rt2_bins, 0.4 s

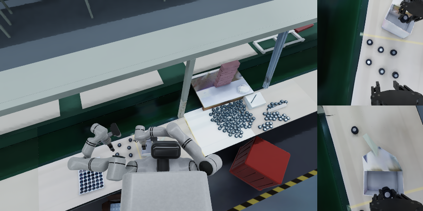R 235 137 95, 6 1 -100, -99 -8 -6, 29. L 207 366 157, 0 0 -100, -86 -50 0, 43. Camera -190 3 1409, 51 2 -86, -1 -100 -2

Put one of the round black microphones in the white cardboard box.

0 127 123 122 128 128 128 158 128 128 128 128 128 128 84
